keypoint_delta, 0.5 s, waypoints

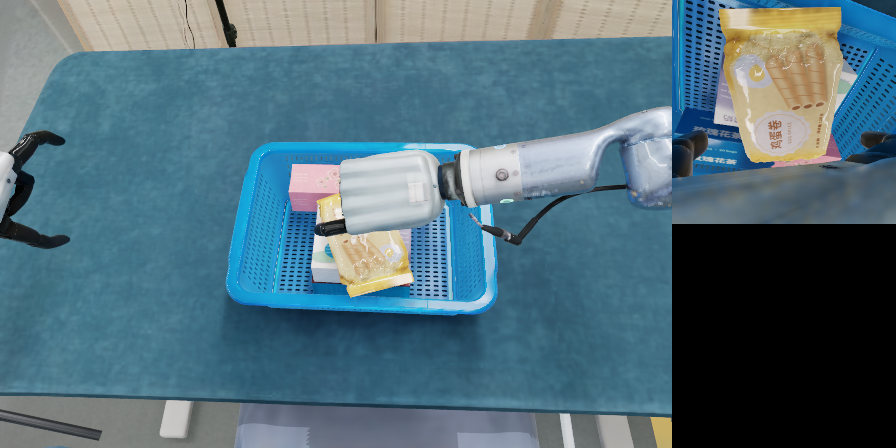R -1 538 355, -16 95 26, -97 -10 -23, 106, tips -12 68 138, -18 161 138, -24 80 87, -36 83 68, -53 81 63. L -374 491 377, 48 71 52, 4 -61 79, 105, tips 6 63 140, 16 159 140, 23 75 89, 35 81 71, 51 82 61. Camera 712, -6 84 54, 100 7 0

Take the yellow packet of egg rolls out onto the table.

R495505500502499502503503498
